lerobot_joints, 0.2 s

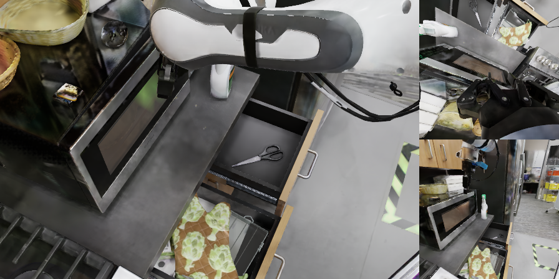R joints 26 6 -12 -104 8 121 -39, 615 182 363, 15 13 -98, -76 65 -3, 52. Camera 144 437 964, 44 -34 -83, -61 -79 0
{"j1.pos": 26.1, "j2.pos": 5.9, "j3.pos": -12.0, "j4.pos": -104.1, "j5.pos": 8.4, "j6.pos": 120.9, "j7.pos": -39.5, "grip.pos": 58}

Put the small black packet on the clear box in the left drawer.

{"j1.pos": 26.8, "j2.pos": 12.0, "j3.pos": -11.4, "j4.pos": -94.8, "j5.pos": 9.1, "j6.pos": 117.6, "j7.pos": -33.6, "grip.pos": 58}
